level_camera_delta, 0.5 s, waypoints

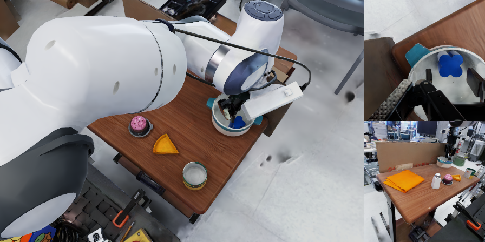R 163 722 378, 5 100 -9, -90 0 -44, 51. Camera 792, 0 90 44, 100 0 0

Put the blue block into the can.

R500526495500499500499
